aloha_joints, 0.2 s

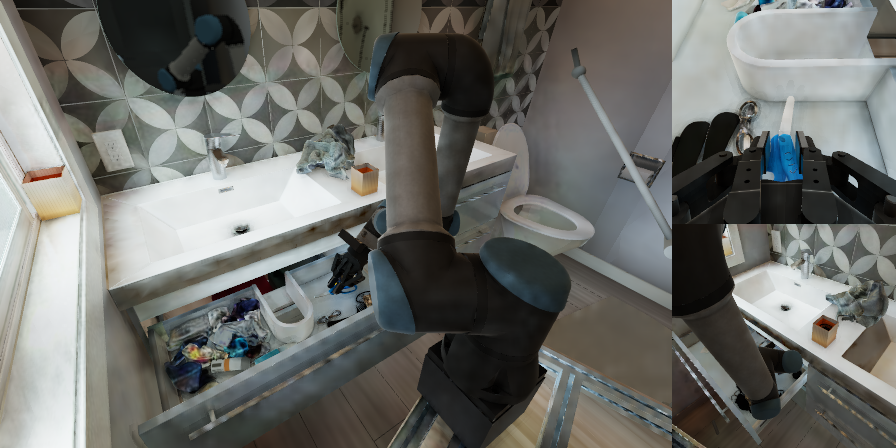R joints -214 -36 118 -142 -55 225, 471 12 -192, -2 71 -71, 100 2 -1, 23. Camera -154 398 522, 71 -44 -55, -53 -85 0
[-3.739, -0.624, 2.056, -2.472, -0.959, 3.927, 0.27]

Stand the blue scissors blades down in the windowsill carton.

[-3.740, -0.634, 2.059, -2.468, -0.959, 3.926, 0.00]
